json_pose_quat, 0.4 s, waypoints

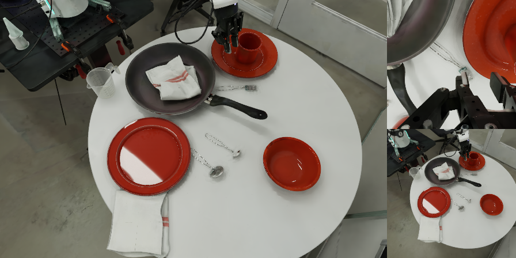R 608 226 134, 35 0 -94, 0 100 0, 34. Camera 922 -329 741, -30 35 -89, 75 67 1
{"arm": {"position": [0.608, 0.226, 0.134], "rotation": [0.179, -0.001, 0.984, 0.000], "gripper": 0.034}}

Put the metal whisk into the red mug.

{"arm": {"position": [0.632, 0.184, 0.106], "rotation": [0.119, -0.233, 0.965, 0.028]}}
